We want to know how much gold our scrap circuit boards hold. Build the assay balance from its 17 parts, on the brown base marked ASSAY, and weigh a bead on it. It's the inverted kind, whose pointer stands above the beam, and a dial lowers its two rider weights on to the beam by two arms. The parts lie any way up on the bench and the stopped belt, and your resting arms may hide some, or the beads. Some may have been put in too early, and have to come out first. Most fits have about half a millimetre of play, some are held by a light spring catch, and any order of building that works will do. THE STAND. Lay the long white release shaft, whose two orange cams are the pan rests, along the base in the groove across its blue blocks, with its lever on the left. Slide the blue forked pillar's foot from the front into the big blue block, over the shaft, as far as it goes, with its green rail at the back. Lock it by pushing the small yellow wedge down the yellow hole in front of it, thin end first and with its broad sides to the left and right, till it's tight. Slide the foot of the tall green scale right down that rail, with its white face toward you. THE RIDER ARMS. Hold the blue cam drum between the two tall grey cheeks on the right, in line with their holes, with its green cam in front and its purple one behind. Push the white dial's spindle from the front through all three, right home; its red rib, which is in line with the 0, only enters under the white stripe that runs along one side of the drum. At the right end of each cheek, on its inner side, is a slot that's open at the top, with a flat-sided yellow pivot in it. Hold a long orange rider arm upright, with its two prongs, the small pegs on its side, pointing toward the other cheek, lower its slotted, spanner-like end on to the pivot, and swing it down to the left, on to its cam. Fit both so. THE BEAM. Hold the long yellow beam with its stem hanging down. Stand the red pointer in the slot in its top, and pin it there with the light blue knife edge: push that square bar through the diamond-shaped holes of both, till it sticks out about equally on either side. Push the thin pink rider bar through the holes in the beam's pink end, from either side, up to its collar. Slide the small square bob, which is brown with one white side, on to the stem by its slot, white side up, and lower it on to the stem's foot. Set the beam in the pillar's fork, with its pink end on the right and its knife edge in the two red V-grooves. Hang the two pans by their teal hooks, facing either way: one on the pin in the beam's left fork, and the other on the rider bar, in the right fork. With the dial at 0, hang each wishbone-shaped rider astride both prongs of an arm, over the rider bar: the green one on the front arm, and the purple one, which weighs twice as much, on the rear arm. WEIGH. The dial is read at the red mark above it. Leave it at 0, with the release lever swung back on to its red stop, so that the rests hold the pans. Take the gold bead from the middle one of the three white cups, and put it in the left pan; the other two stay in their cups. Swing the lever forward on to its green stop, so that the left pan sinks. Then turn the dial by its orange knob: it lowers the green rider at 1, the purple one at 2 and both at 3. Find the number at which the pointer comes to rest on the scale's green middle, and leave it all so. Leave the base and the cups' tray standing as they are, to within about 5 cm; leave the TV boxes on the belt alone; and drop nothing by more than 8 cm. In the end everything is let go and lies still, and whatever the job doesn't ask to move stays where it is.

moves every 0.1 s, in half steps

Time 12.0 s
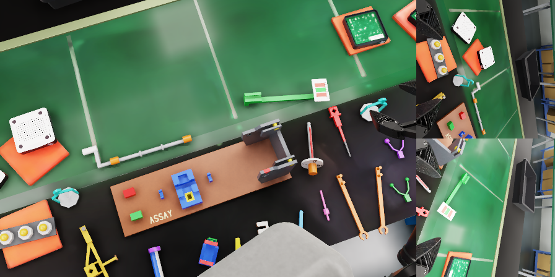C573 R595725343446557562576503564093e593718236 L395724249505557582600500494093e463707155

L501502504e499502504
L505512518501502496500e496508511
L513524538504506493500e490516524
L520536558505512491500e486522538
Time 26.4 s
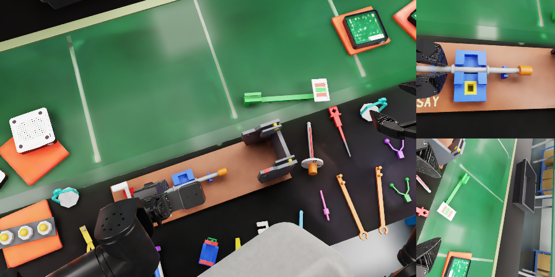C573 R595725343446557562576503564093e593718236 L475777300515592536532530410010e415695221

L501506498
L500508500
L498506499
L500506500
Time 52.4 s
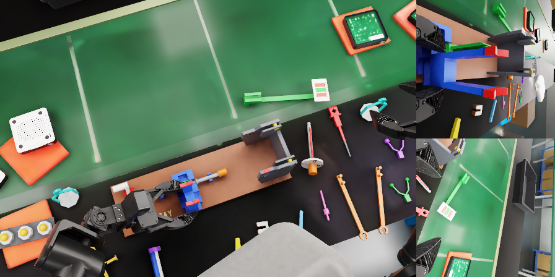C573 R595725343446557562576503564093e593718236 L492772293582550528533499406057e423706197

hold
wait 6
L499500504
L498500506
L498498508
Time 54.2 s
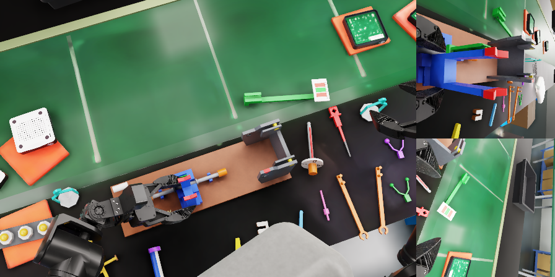C573 R595725343446557562576503564093e593718236 L491772297582550528533499406056e423707200

L499498510
L500498508
L500500506
L500500508
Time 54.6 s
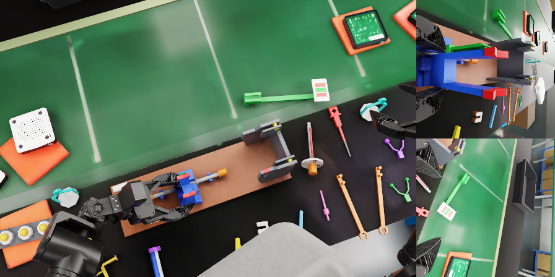C573 R595725343446557562576503564093e593718236 L490772298582550528533499406056e424707201

L500500508
L499498510
L500498508
L500498508
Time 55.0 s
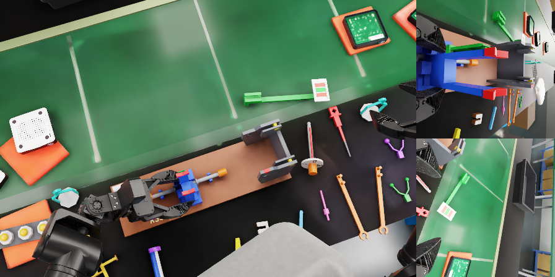C573 R595725343446557562576503564093e593718236 L490772300582550528533499406056e424707202

L500500508
L499500510
L500500508
L500500508
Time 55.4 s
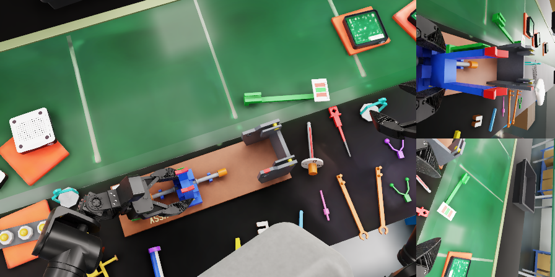C573 R595725343446557562576503564093e593718236 L489772301582550528533499406056e424707203

L500500508
L499498510
L499498510
L500500508
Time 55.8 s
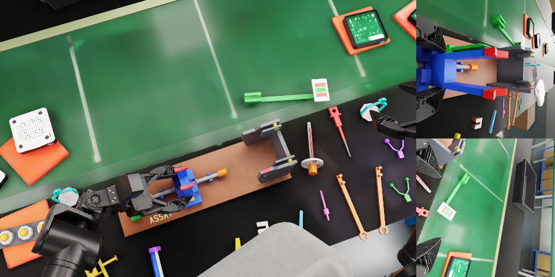C573 R595725343446557562576503564093e593718236 L489772303582550528533499406056e425707205

L502500507
L502500507
L500500508
L500500508
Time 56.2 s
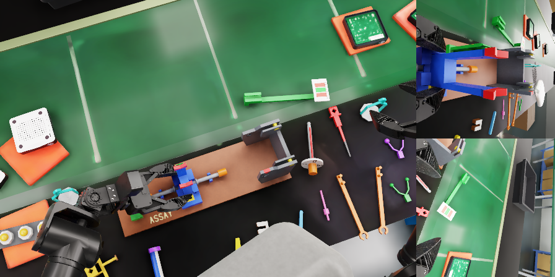C573 R595725343446557562576503564093e593718236 L489772304582550528533499406056e425707206

L500500508
L500500508
L500500508
L498500506
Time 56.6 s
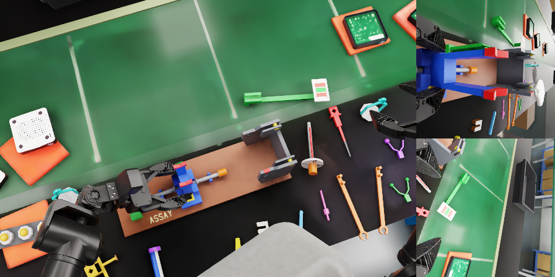C573 R595725343446557562576503564093e593718236 L489772304582550527532499405057e425707207

L498498506
L498498506
L498498506
L498498506
L498498506
L498498506
L498498506
L500500500
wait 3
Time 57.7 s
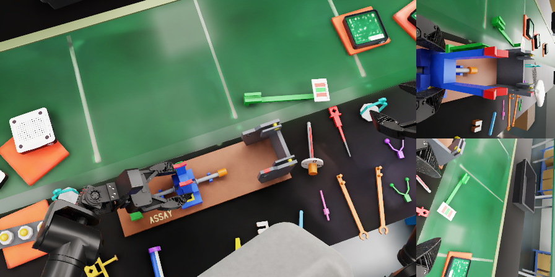C573 R595725343446557562576503564093e593718236 L489772305582550528533499405057e425707207

L500500500500500500511
L500500500500500500511
L501500498498502499509
hold
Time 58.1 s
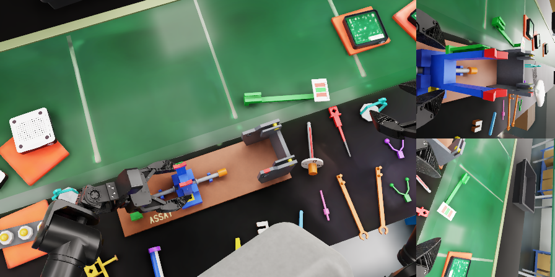C573 R595725343446557562576503564093e593718236 L488772305582550528533499405067e425707207

hold
hold
hold
hold
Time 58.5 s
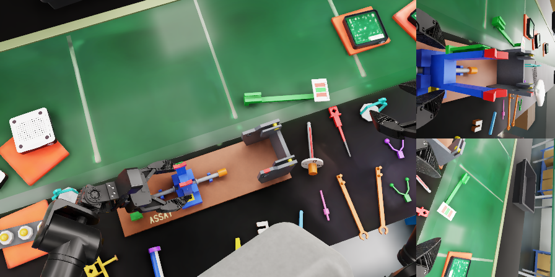C573 R595725343446557562576503564093e593718236 L488772305582550527532499405068e425707207

L490494497
L481488494
L471486493
L471486491
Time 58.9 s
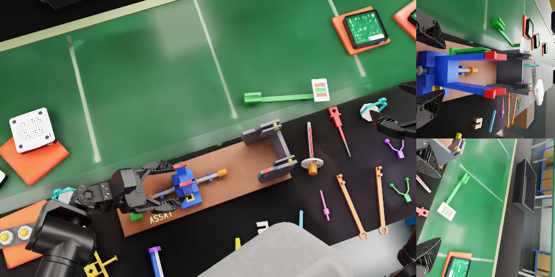C573 R595725343446557562576503564093e593718236 L486770304582550527532498405068e424706206

L473486492
L481488494
L489472496
L497454497
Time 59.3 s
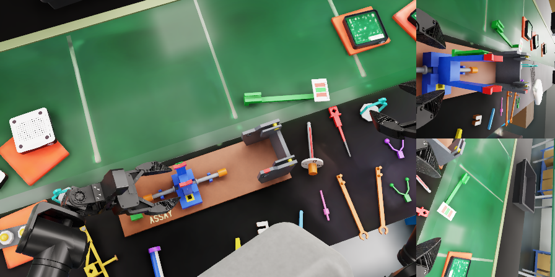C573 R595725343446557562576503564093e593718236 L482766303582550527532498405068e420704204

L497442501
L497444501
L498466499
L498488499
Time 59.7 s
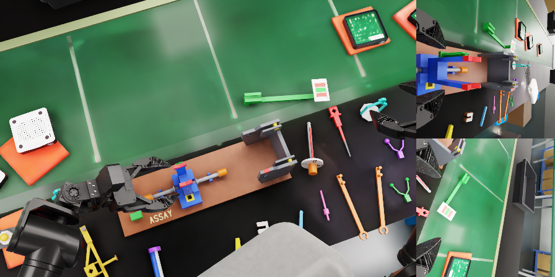C573 R595725343446557562576503564093e593718236 L482757303582550527532499405068e417702202

hold
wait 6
R491498501501496496500e506498502
R466494508504482489500e522494505
R434490511505464476500e545488510
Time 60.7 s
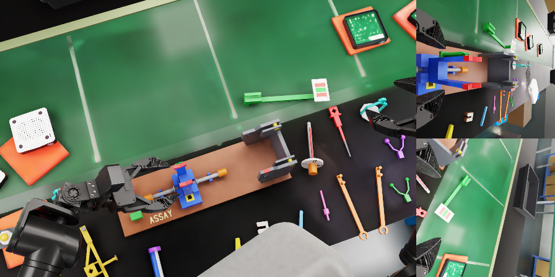C573 R591724344444559558570498571093e597717237 L482757303582550527532499405068e417701202

R401498503506448468500e563480513
R377514485507436464500e572472512
R364538458504430461500e578466512
R367562428497426461500e579460514
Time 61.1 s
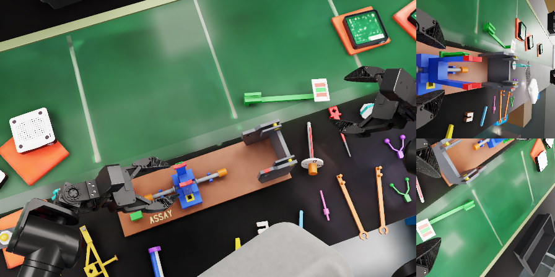C573 R566728340440573533529481594093e611711240 L482757303582550527532499405068e417701202

R381578398494426467500e573456514
R409586382490432472500e565456512
R437582380486442477500e555458511
R460566398488458484500e541466510
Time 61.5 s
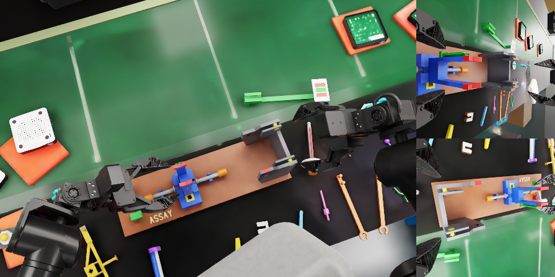C573 R550742320445584505485485598093e623703243 L482757303582550527532499405068e417701202

R481542433493474489500e524480505
R493518469495488494500e510492503
R500504494
hold
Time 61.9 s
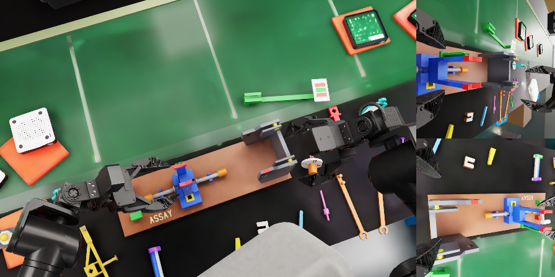C573 R547748312449586496473489596093e626701243 L482757303582550527532499405068e417701202

hold
hold
R496502499e498502499
R480506492500492500500e494504506
R458510481501482503500e486508517
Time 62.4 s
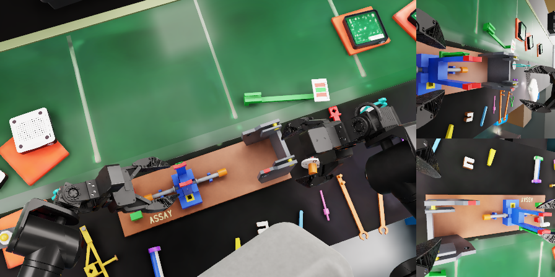C573 R546748311450586494471489595093e625701244 L482757303582550527532499405068e417701202

R438516470501474503500e480512525
R424520462502468501500e473514533
R415524451502460501500e468514542
R413526442504454499500e466512548
